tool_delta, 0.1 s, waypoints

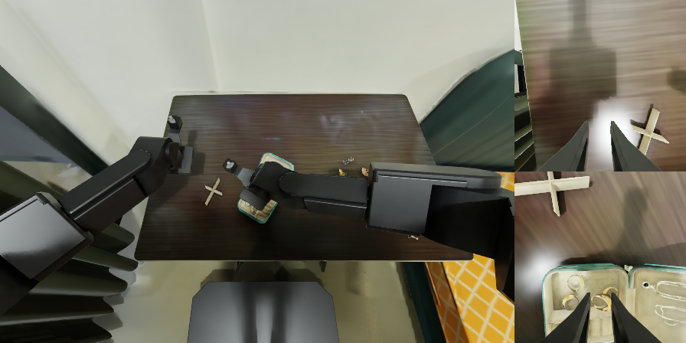R -5 584 269, -18 94 29, 52 -16 84, 20. L -208 549 337, 2 93 37, 100 0 -8, 21. Base. Camera 637, 0 87 50, 100 0 0

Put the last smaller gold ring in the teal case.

R500499500500501499495 L499501500500500500501 B500500500
